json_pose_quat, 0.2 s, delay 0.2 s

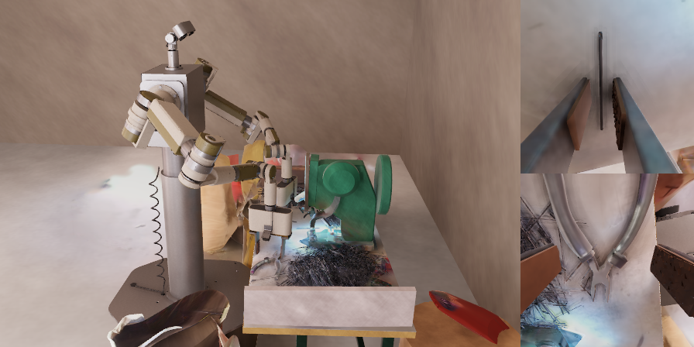R 396 -317 51, 0 0 -100, -97 23 0, 84. L 432 50 12, 1 1 -100, -34 -94 -1, 20. Camera 522 -1837 901, -10 93 -34, 99 11 0
{"right": {"position": [0.396, -0.317, 0.051], "rotation": [0.001, -0.620, 0.784, 0.001], "gripper": 0.084}, "left": {"position": [0.432, 0.050, 0.012], "rotation": [0.003, -0.985, 0.172, -0.002], "gripper": 0.020}}

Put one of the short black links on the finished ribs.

{"left": {"position": [0.431, 0.048, 0.012], "rotation": [0.002, -0.985, 0.172, -0.002], "gripper": 0.000}}
